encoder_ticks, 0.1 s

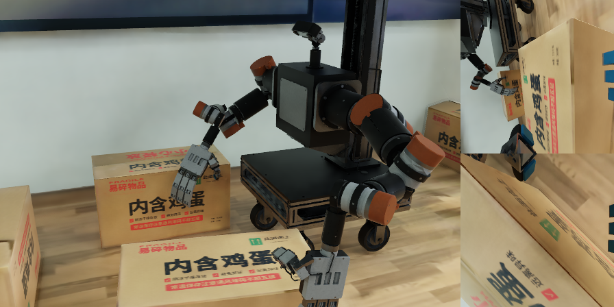R joints 151 -89 24 73 -152 65 14, 409 -204 283, -37 -59 -71, -91 8 41, 142, tips -101 -34 150, -166 -203 125, -137 -222 123, -107 -240 121. L joints -130 -19 -74 53 -65 -91 125, 446 692 403, -2 -99 -15, -37 15 -92, 145, tips -104 36 147, -159 208 125, -126 221 127, -94 234 127. Camera 938 1619 1111, -32 -88 -34, -94 34 0
3763,1031,2317,2878,324,2793,2204,142,-101,-34,150,-166,-203,125,-137,-222,123,-107,-240,121,573,1836,1210,2649,1304,1008,3471,145,-104,36,147,-159,208,125,-126,221,127,-94,234,127

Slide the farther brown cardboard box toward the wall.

3763,1031,2317,2878,324,2793,2204,142,-102,-34,150,-166,-203,125,-137,-222,122,-108,-240,120,571,1779,1205,2626,1347,1073,3477,144,-105,36,147,-159,208,125,-126,221,127,-94,234,127
